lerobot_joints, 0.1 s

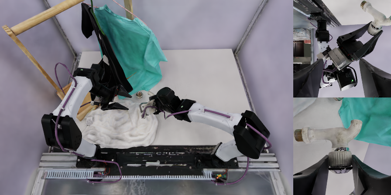R joints 52 85 54 -10 9 -67, 295 -21 155, 58 49 -65, 65 21 73, 38. L joints -8 86 76 -82 41 -86, 225 136 236, -13 -65 -75, 98 -19 -1, 61. Camera -164 7 970, 49 4 -87, 1 -100 -4
{"right_j1.pos": 51.5, "right_j2.pos": 85.1, "right_j3.pos": 53.9, "right_j4.pos": -10.3, "right_j5.pos": 9.1, "right_j6.pos": -67.3, "right_grip.pos": 44, "left_j1.pos": -8.0, "left_j2.pos": 86.4, "left_j3.pos": 76.4, "left_j4.pos": -82.5, "left_j5.pos": 41.3, "left_j6.pos": -86.0, "left_grip.pos": 71}

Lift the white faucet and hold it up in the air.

{"right_j1.pos": 63.5, "right_j2.pos": 81.7, "right_j3.pos": 52.3, "right_j4.pos": -12.2, "right_j5.pos": 22.3, "right_j6.pos": -82.9, "right_grip.pos": 31, "left_j1.pos": -8.0, "left_j2.pos": 86.4, "left_j3.pos": 76.4, "left_j4.pos": -82.5, "left_j5.pos": 41.3, "left_j6.pos": -86.0, "left_grip.pos": 70}
